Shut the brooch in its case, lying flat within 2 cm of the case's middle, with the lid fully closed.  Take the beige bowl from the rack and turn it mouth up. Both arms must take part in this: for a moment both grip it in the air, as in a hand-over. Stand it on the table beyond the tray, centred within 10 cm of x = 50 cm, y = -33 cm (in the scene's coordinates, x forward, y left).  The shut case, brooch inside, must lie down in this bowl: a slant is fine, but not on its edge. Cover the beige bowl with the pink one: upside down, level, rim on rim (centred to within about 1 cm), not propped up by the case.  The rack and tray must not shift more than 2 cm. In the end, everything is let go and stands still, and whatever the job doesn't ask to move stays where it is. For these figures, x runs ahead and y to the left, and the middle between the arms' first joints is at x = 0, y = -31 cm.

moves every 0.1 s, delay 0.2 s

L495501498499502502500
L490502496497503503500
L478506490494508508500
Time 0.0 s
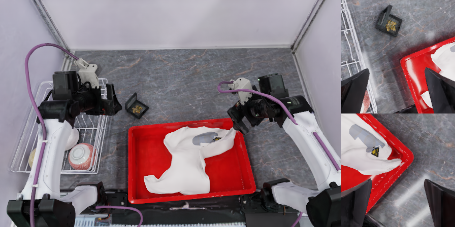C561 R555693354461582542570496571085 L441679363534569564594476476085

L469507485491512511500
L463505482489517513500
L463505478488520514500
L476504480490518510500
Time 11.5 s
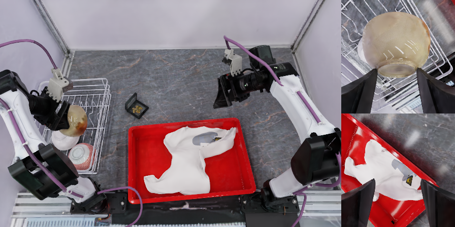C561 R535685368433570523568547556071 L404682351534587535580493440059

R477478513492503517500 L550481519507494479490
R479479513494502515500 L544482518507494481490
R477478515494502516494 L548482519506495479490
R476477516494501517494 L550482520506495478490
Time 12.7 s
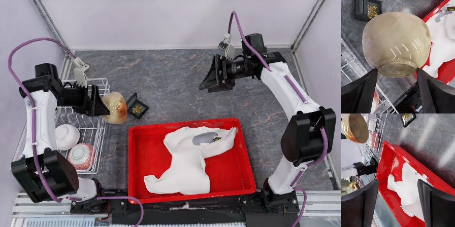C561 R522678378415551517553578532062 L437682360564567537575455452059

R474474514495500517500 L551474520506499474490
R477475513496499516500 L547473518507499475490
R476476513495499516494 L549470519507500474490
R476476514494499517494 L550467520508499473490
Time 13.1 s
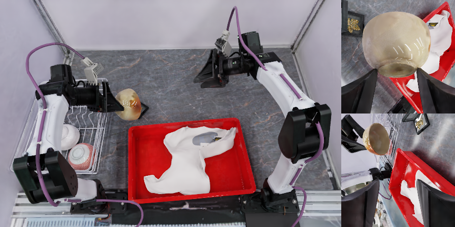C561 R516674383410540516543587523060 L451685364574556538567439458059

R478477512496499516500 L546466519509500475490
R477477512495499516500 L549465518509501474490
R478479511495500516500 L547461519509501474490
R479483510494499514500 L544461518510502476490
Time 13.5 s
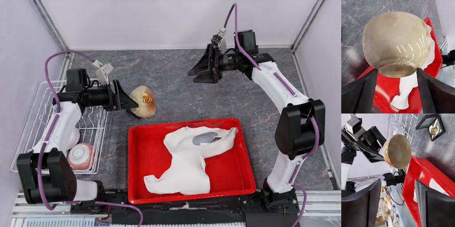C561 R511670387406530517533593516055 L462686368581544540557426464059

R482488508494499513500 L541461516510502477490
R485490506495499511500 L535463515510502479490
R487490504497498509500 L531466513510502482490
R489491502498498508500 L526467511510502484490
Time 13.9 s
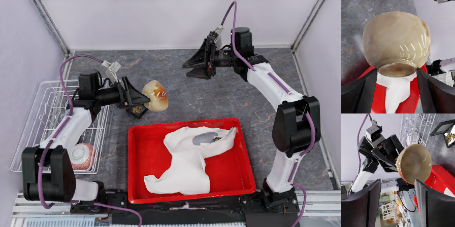C561 R506667390404521518523597509055 L472685371585531542546418466059

R490493501499498507500 L522467510511502487490
R491495501499498506500 L518468509511502489490
R492497500499498505495 L517471508511502490490
R492498500500497504495 L516473507511501491490
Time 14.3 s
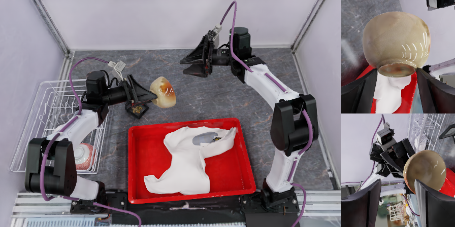C561 R504664392403515518516598505055 L479683374588521542536413467059

R493499499500497504500 L516475506510501491490
R493500499500497503500 L515475506510500492490
R494499498500498503500 L512474506510500493490
R495500498501498502500 L508474506511500494490
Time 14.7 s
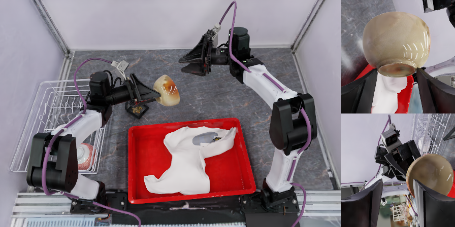C561 R503664393403513518514599504050 L482683375590517541531411468059

R495501497501498502500 L506474505511500495490
R496502497501497501500 L505476504511500496490
R496502497 L505477503510500497490
R496503497 L505478503510500497490
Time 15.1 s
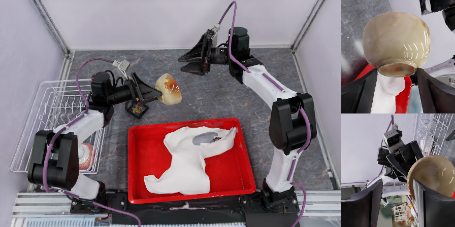C561 R502663393402512519513599503050 L483682375590514541530410467059

R497502498 L505478503510500497490
R498501498 L503480503509500497490
L502482503508500498490
L500486503507500499490
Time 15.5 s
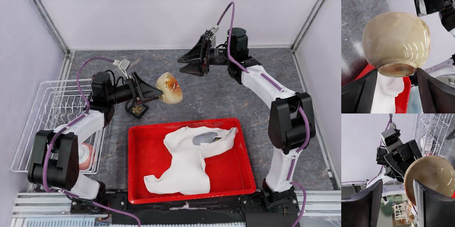C561 R502664393402512517512599503050 L484681375590512541528411465059

L500489502505500499490
L500491502504500500490
L500492501
L500494501
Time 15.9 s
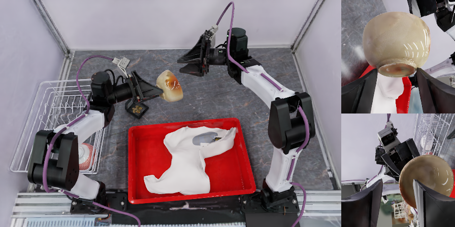C561 R501664392402511516512599504050 L484679376590509542527412461059

L500495501
hold
L500502500
L500504499
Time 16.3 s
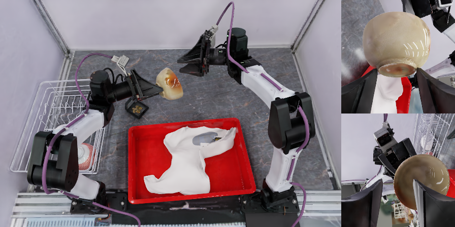C561 R501664392402511516512599504050 L484676376590508542527413459059

L500504499
L500504499
L500503500
L500503500
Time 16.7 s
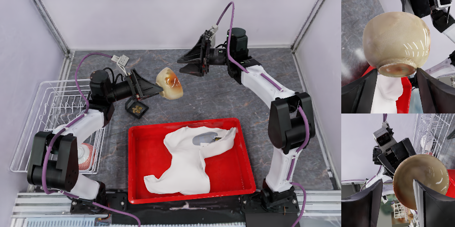C561 R501664392402511516512599504050 L484676376590508542527413459059

hold
hold
hold
R496499497
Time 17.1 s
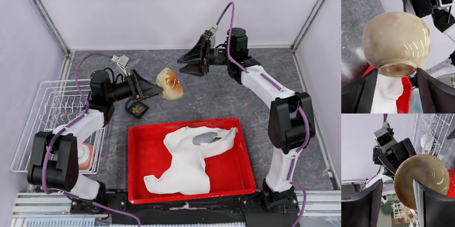C561 R501664392402511516512599504050 L484677376590509542527413459059

R491499494500498501500
R483499487500496501500
R479499483499494501500
R480500484499495501500
R484501486498496501500
R488502489498497501500
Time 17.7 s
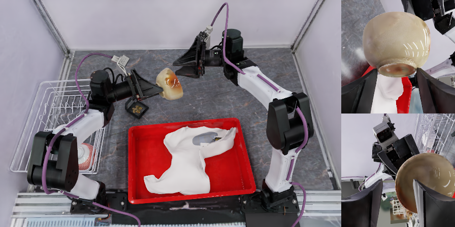C561 R496663388401510510511599506050 L484677376590509542527413459059

R490503491498497501500
R491502492498498501500
R491502493498498501500
R494503495
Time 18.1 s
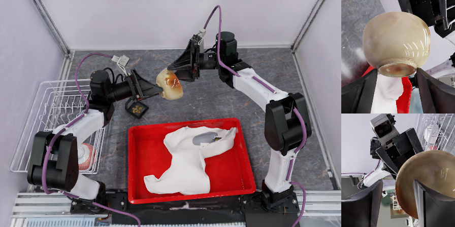C561 R492664385401510507510599506050 L484677376590509542527413459059

R494503495498499500500
R494503495498498500500
R493504494
R495504496
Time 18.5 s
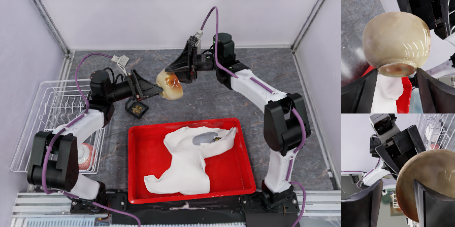C561 R491664383401510505510599506050 L484677376590509542527413459059

R496504497
R499504499
R499504500
R499504500
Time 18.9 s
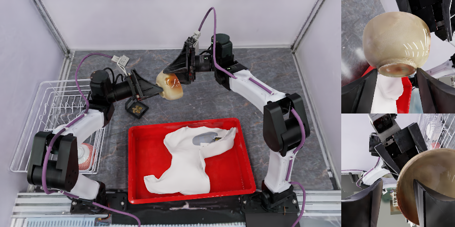C561 R489664382401510504510599507050 L484677376590509542527413459059

R499503500
R499503500
R499502500
R499502500
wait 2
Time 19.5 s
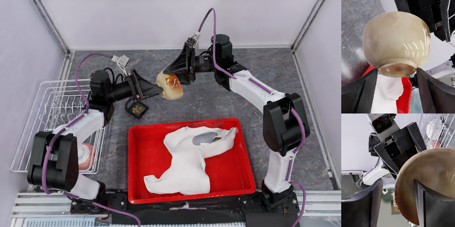C561 R489665382401510504510599505050 L484677376590509542527413459059

hold
hold
hold
R500500501500500500460
R500500501500500500460
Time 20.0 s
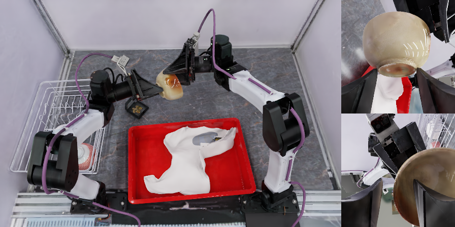C561 R489665382401510504510599505050 L484677376590509542527413459059

R500500501500500500461
R500499500501500500488
R500499500500500500493
R500499500500500500493
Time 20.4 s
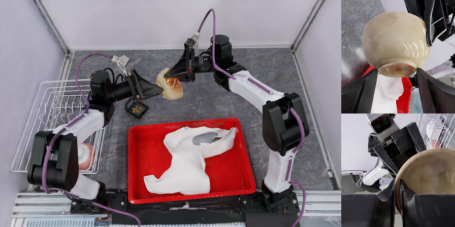C561 R489665382401510504510599505007 L484677376590509542527413460059

R500499500500500500493
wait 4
L500499499500500499516
L500499499500500499516
L500499499500500500516
R500497499 L500503499
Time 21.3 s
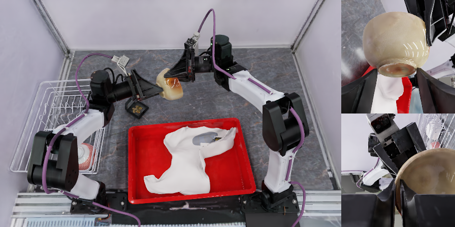C561 R489666382401510504510599504007 L484676377590507542527413458072

R501497499 L500503499
R500497499 L500503499
R500497499 L500503499
R500497499 L495503496
R501497499 L490503493
R501499500502500498493 L480504488498498503500
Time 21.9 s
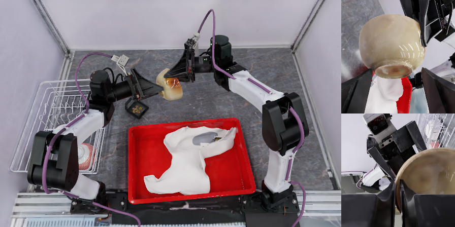C561 R489666383401510504510599504007 L484676377590507542527413458075

R500502501504500496493 L472506484498497505500
R500508505507501489493 L469509486498494510500
R500510509511502484493 L472514489497492514500
R500514513514503479493 L478521493496490518495
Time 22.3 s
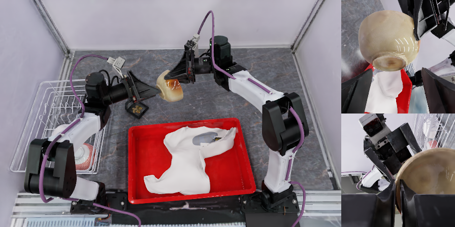C561 R489668382401513504513599503007 L480675373589509544529414458075

R502522513515504476493 L479526498494487521495
R503531512513504474493 L478527503494484523494
R504535511513504472493 L478523505495483525500
R505534511513504472493 L478520507497483526500
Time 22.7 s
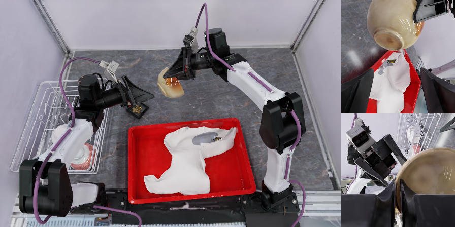C561 R488670385405529508530594515007 L474678370583521551544419462070

R506530512514504472493 L479518506498483526500
R507526513515503472493 L478519505498483526495
R508525515515503472493 L477518505497482526495
R508524515515503473493 L476516506498482526494
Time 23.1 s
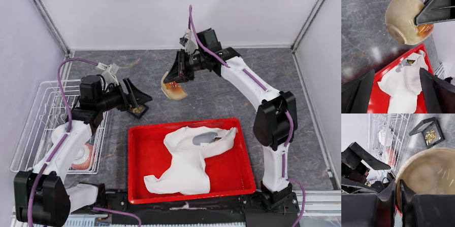C561 R488680388416552515554581522007 L470683371569539561566430471068

R509525515515504472493 L475513507499482526500
R509524516515504472493 L474513507499482526500
R509522518516504472493 L473512507499481526500
R510521519517504473493 L472510507500481526495
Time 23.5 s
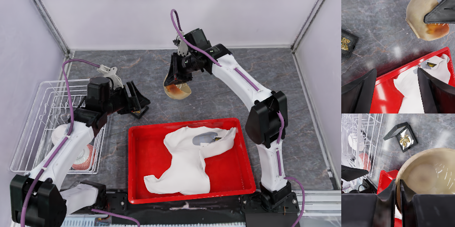C561 R488688390431569523573562530007 L466688371549554568583447483062

R512521519517504473493 L472510507500481527495
R512520520517505472493 L471511507499481527494
R512518522517505472493 L471512507499480527500
R511517523517505473493 L471512506499480526500
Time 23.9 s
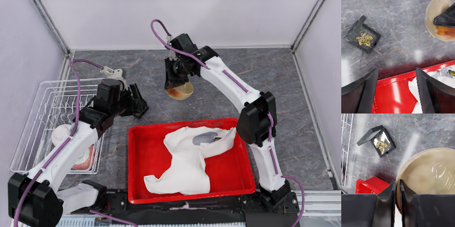C561 R489697392451581532586539535007 L462691371527562574594466494057

R513518522517505473493 L471511505499480526500
R515521521517505474493 L474506505499483521500
R516523521516505475493 L477502506500485516500
R515522519514504480493 L481499505501489511500
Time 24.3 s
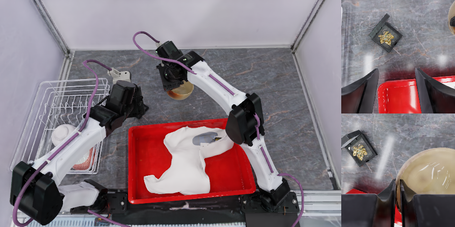C561 R488705396470586542592514537007 L458696371503567575599489506055

R513520519512504485493 L485497504501491507500
R512516518511503490494 L490497503500494505500
R511514517510503492494 L492498502500495504500
R510512515509503493494 L493498502500495503500
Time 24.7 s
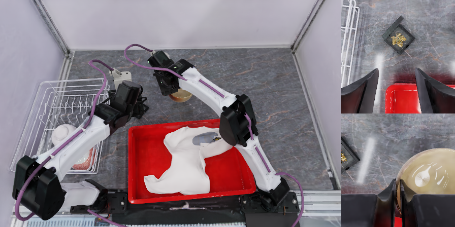C561 R489714397485586549593496536007 L454696372491566575599498514055

R508504514508503494494 L494498502500496503500
R506502513508502495494 L495498502500496502500
R507504511507502495494 L497499502
R507507510506502495494 L498500500
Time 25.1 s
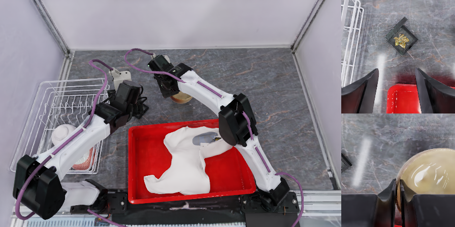C561 R490717398487585551593493535007 L453696372488566575599500516055

R508509509506502495494
R508508509506502495494
R508506509506502495494
R508500509506502495494
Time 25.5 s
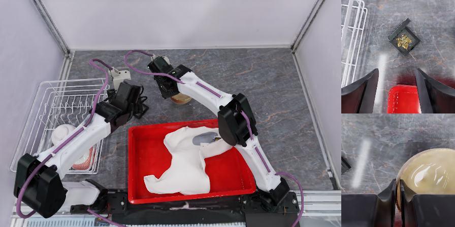C561 R490720399487585552594493535007 L453696373486566574598501518055

R507497510506502495494
R507497510506501495494
R508497509506501495494
R508497509506501495494
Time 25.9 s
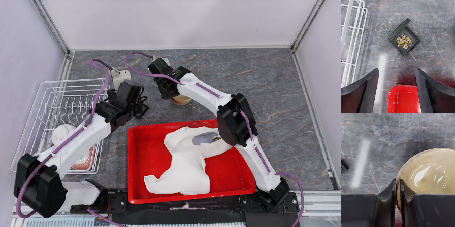C561 R490721399488585552594492535007 L453696373486566574598501518055

R507498508505502496494
R506499506503502497494
R505499503502501498494
R503500502
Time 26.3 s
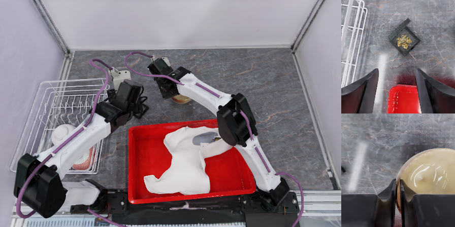C561 R491721400490583555593489534007 L453696373486566574598501518055

hold
hold
hold
hold
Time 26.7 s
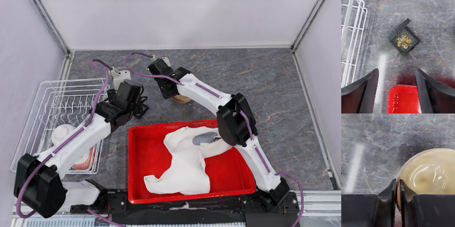C561 R492721401492582556593486533007 L453696373486566574598501518055

R500502500
R500506500
R499509500
R499510500
R499510501
R498511501
R499508501
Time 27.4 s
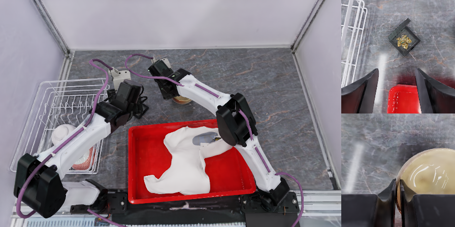C561 R492723401492582556593486533007 L453696373486566574598501518055

R498508501
R499510501
R499511500
R500510499
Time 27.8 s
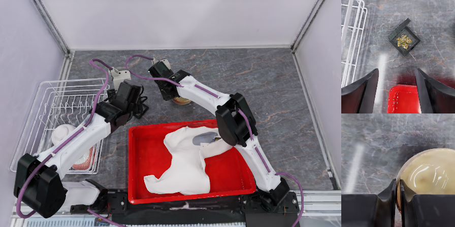C561 R492724401491582557593487533007 L453696373486566574598501518055

R499507500
R499505500
R500505500
R500505500
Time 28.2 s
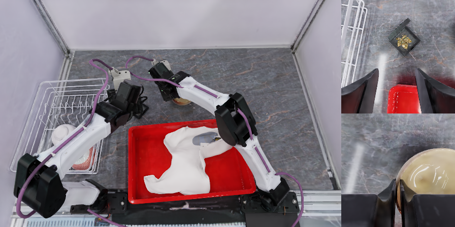C561 R492726401492582557593487533007 L453696373486566574598501518055

R500505500
R500504500
R500503499
hold
hold
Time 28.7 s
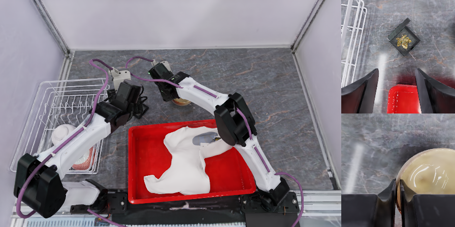C561 R492727401492582556593486533007 L453696373486566574598501518055

R500501499499500501534
R500501499499500501534
R500501499499500501529
R500502497
R501502496
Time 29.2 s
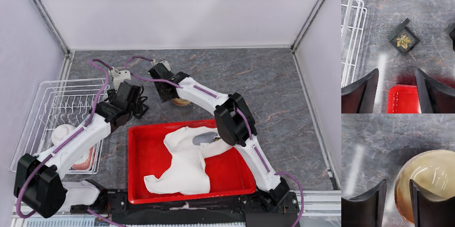C561 R491726402491582557593487533040 L453696373486566574598500518055

R501502497
R500501497
R499499498
R499499498
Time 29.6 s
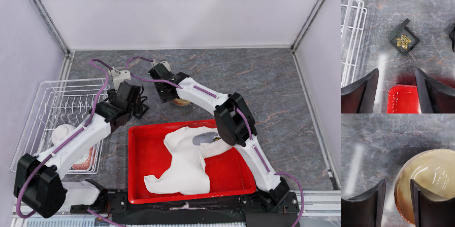C561 R491727401491582557593487533040 L453696373486565574598500518055

R499495498
R499490498
R498478498
R496465499
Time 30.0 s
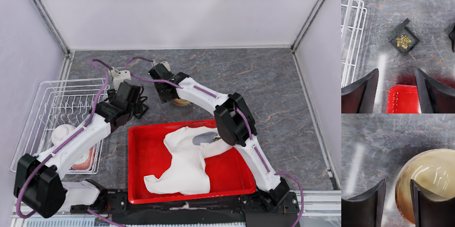C561 R491727401491582556593487534040 L453696373486565574598500518055

R495453500
R495450498
R505457490 L497503505498496499500
R513461484499499499500 L496505510497493498500
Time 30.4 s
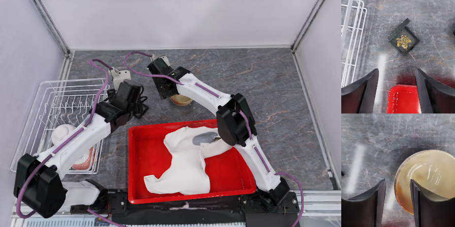C561 R491719402490582557593488534040 L453696373486565574598500518055

R526469477498498500500 L492508517495487497500
R534465475500497502500 L491509523494482496500
R532462480502497504500 L489507522494482496500
R529460489505497507506 L487508520494480497500
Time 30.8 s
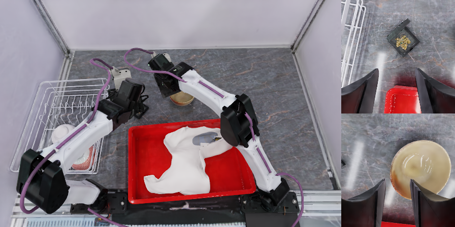C561 R497713394493585552592486536040 L453698376483568571597499525055

R530466493506497507506 L485508518494480497500
R532476489504496505505 L484508518494480498500
R532477487504495505500 L482509519493479498500
R531474488505495506500 L481509518493478499500
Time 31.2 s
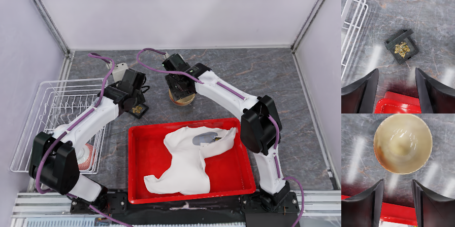C561 R506706389490585552592489537045 L452700382477572565593495538055

R529474488505495506500 L482509517493479499500
R531473488505495506505 L481510516492478499500
R532474488505495506506 L480511515492478499500
R531478487504495505500 L480510514492478500500
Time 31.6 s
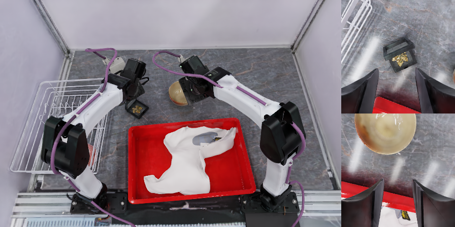C561 R519702383485584552592492539047 L450703389469577555583494555055

R532479486504494505500 L480512513491478500500
R532479485504494505500 L480513512491479500500
R531481484504494504500 L480512511491480500500
R532480484503494504505 L482517504492483501500
